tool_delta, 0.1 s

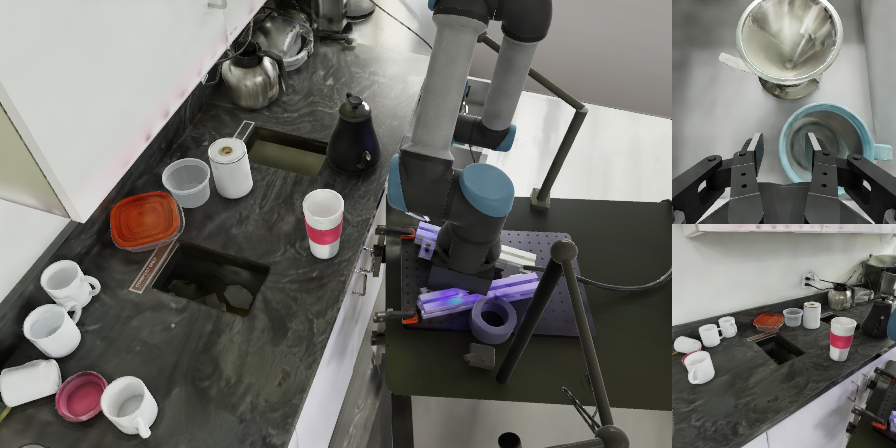R 336 1097 1275, 10 90 43, 95 5 -31, 39. Camera 1018, 0 78 63, 100 0 0

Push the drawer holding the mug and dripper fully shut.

R500500488500500500501
